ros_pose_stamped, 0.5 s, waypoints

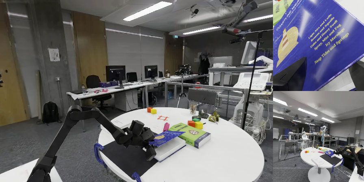R 539 -200 89, 86 -19 -48, -41 -81 -42, 45. Camera -35 -651 564, 69 70 -20, 71 -70 -4
pose: {position: {x: 0.5388, y: -0.1999, z: 0.0891}, orientation: {x: -0.805, y: 0.301, z: -0.507, w: 0.071}}
gripper: {position: 0.0451}

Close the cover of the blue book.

pose: {position: {x: 0.5192, y: -0.1992, z: 0.0695}, orientation: {x: -0.798, y: 0.320, z: -0.503, w: 0.087}}
gripper: {position: 0.0464}
